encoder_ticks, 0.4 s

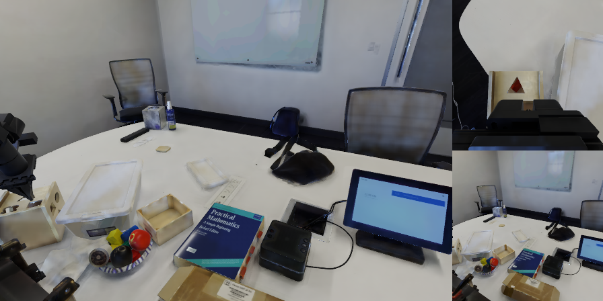R joints 39 120 79 -25 -4 -10, 333 279 161, 27 32 -91, 76 -65 0, 0. Camera 118 -494 587, 78 42 -46, 47 -88 -2
2494,3409,2945,1761,1998,1938,0

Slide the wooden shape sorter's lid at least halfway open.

2494,3465,2943,1808,1995,1939,0
